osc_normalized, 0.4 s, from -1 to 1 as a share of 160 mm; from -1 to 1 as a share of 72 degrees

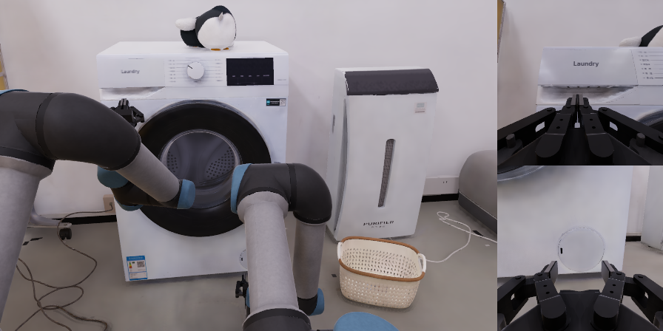R 705 -182 93, 99 -10 -1, -10 -99 0, 59. L 758 202 719, 93 0 38, 0 -100 0, 1. Camera -414 0 991, 91 -13 -38, -14 -99 0

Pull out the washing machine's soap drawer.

[0.161, 0.027, -0.009, 0.000, 0.000, 0.000, -0.40, 0.138, 0.000, 0.029, 0.000, 0.000, 0.000, 1.00]
